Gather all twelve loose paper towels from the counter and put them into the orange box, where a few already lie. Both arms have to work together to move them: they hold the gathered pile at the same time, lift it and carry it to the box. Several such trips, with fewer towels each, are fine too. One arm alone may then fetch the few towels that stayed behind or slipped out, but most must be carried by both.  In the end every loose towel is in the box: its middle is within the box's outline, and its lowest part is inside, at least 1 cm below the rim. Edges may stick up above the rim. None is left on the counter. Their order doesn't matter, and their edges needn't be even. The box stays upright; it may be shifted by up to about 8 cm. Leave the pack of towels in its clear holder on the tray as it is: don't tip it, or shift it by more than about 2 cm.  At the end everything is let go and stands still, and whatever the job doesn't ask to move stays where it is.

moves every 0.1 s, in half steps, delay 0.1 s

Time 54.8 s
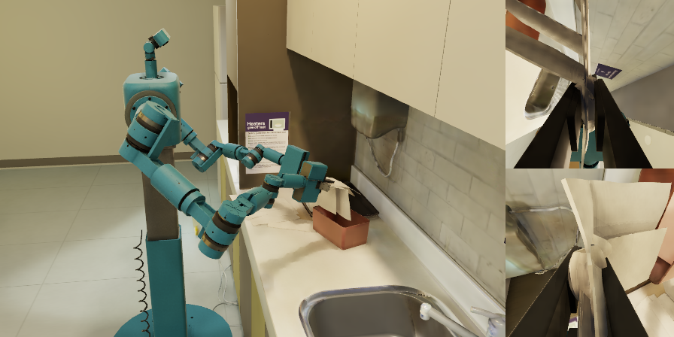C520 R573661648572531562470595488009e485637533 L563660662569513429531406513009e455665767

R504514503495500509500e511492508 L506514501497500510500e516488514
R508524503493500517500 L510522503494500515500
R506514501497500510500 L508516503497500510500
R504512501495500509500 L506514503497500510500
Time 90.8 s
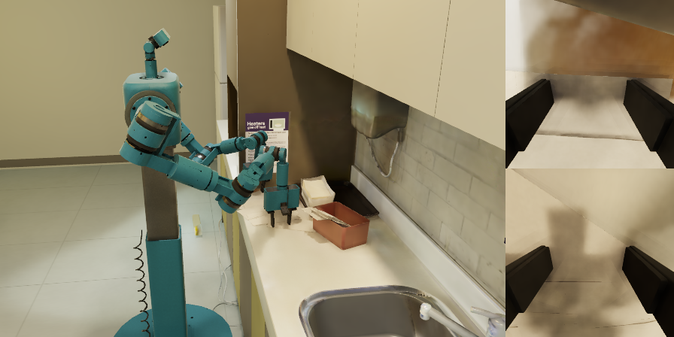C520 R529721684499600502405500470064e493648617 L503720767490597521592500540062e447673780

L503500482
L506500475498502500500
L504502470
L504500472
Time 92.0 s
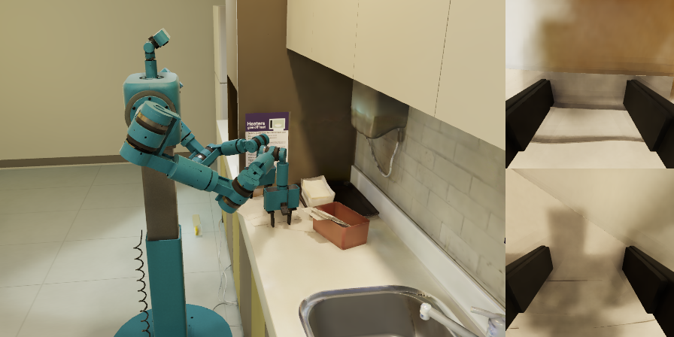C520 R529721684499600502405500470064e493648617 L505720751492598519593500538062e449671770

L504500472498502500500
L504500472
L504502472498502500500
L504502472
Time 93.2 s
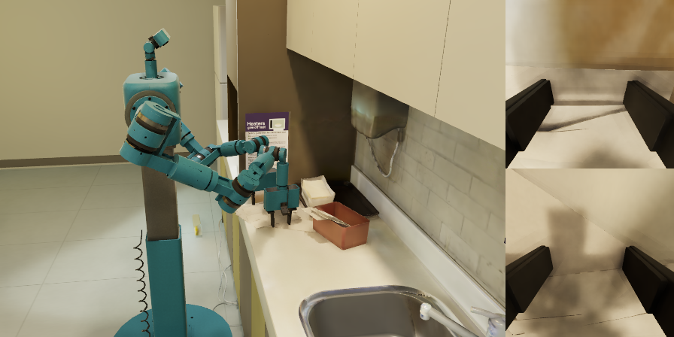C520 R529721684499600502405500470064e493648617 L508720733496600507594501535062e450669763

L504500488
L502502488496500497500
L503504482
L502504484496500499500
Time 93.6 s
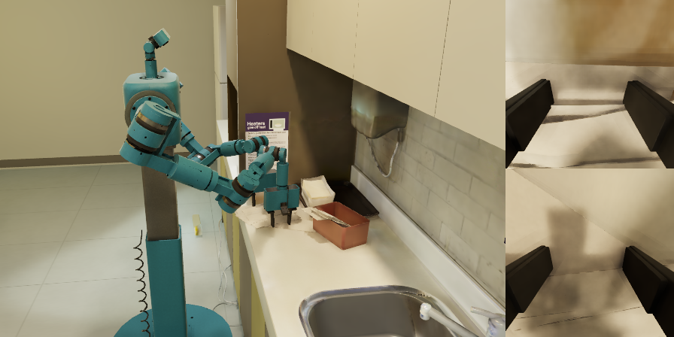C520 R529721684499600502405500470064e493648617 L509720730498600505594500534062e450669762

L502500484494500499500
L502500484
L502500484496500497500
L502500486e501500508
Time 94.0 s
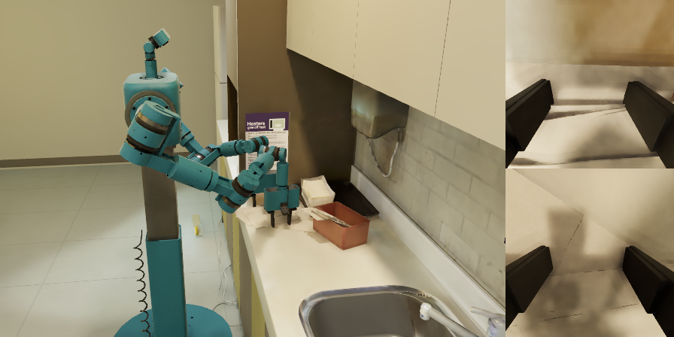C520 R529721683500600501405500470064e493648617 L510720727499600502594500534062e450669762

L499502490496500499500e505498509
L501500490
L501500490498502500500
L501500490
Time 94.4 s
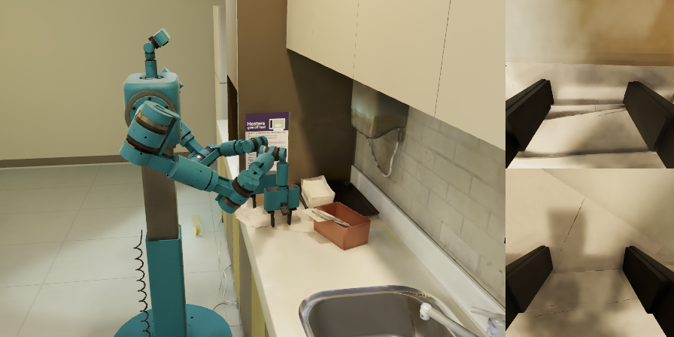C520 R529721683500600501405500470064e493648617 L510720724500600500594500534062e450669762

L503500492498500498500
L501500492
L501502494498500500500
L501502494
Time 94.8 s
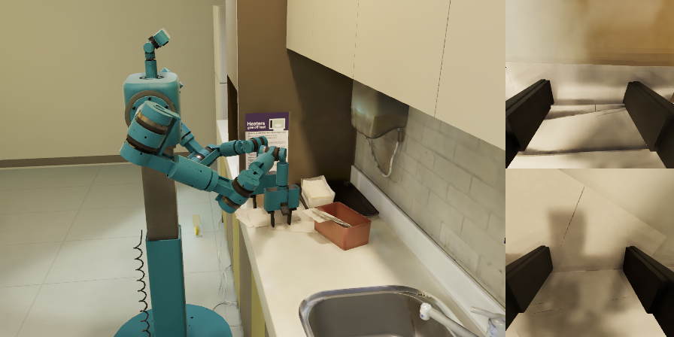C520 R529721683500600501405500470064e493648617 L510720723501600498594500533062e450669762

L501500494
L501500494498500500500
L501500494
L501500496
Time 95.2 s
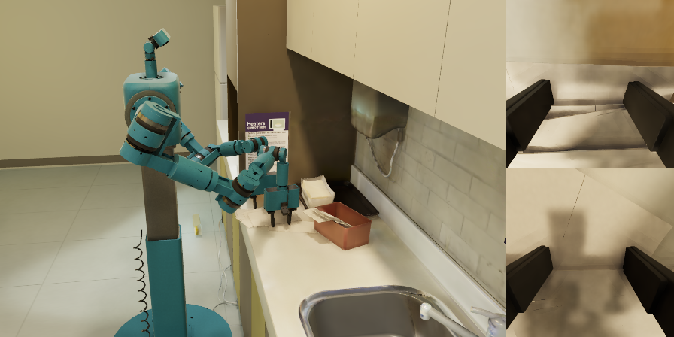C520 R529721683500600501405500470064e493648617 L511720722501600498594500533062e450668762

L501500496498500500500e503500510
L501500494e503500510
L501500496
L501500496498500498500
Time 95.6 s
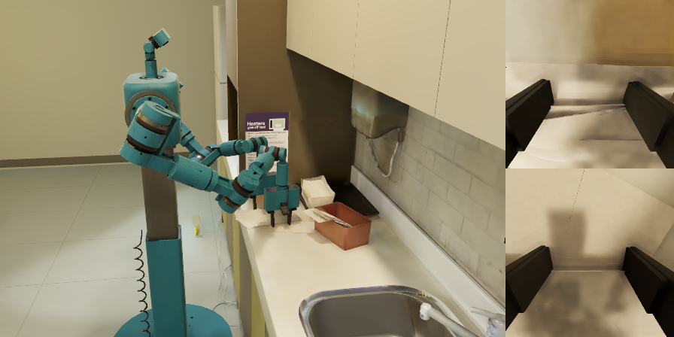C520 R529721683500600501405500470064e493648617 L510720720501600496594501533062e450668762

L501502494
L501502494
L501500496498500500500
hold
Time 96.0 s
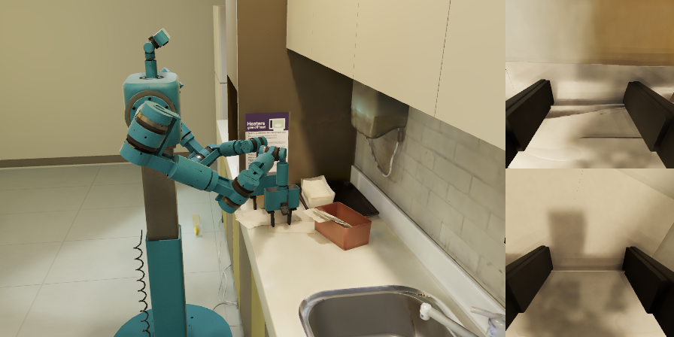C520 R529721683500600501405500470064e493648617 L511720720502600495595500533062e450668762

hold
hold
hold
hold
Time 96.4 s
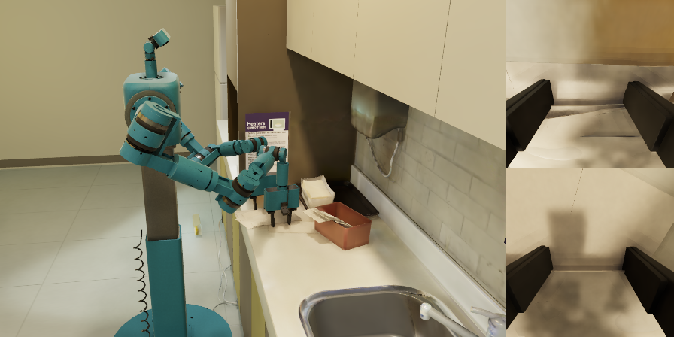C520 R529721683500600501405500470064e494647617 L511720719502600495595500532062e450668762

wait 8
R504478499496490499494 L490478503502506500500
R508458499494480497494 L479454505504510501500
R511468506495478495489 L476466499502512500500
R511484510495478495489 L477486495500512500500
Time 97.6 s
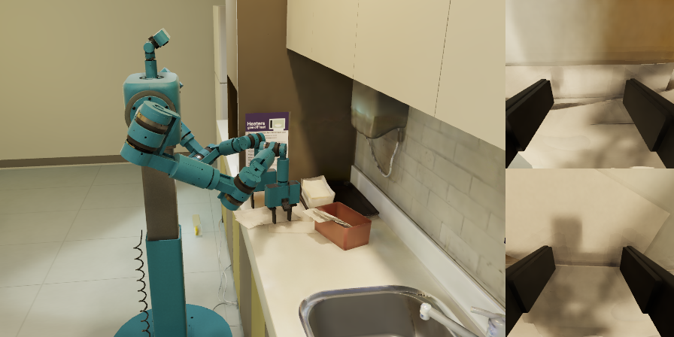C520 R530715684501600499409501459054e495644619 L507715720501600496596500528062e450669762

R510486512495478495492 L477492495498512500500
R510488512495478495500 L477492495498512500500
R510490512495478495500 L477492495500512500500
R510490512495478495500 L475490494500512500500
